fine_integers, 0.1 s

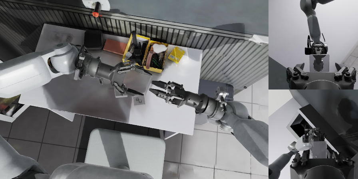R 378 -89 344, 14 98 16, 77 0 -64, 49. L 379 -67 345, -13 -98 -15, -63 20 -75, 88. Camera 143 -63 1113, 27 4 -96, 16 -99 0
37784,-8884,34407,-13709,-5197,-8217,4891,37879,-6655,34516,5837,-19650,16027,8827

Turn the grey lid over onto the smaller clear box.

37783,-8887,34412,-13720,-5204,-8212,4164,37888,-6729,34509,5894,-19602,15986,8294
